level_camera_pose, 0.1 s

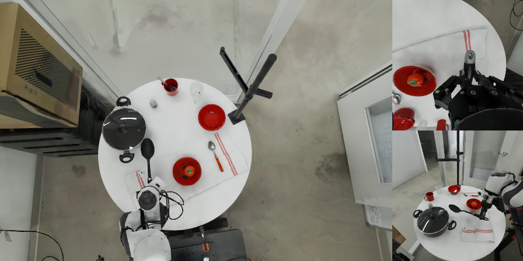R -239 1291 -48, -15 99 7, -98 -14 -11, 30. Camera 1424, 0 98 21, 100 0 0
R440823238485599507402486489030

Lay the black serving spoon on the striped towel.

R440825225486599508401487495000
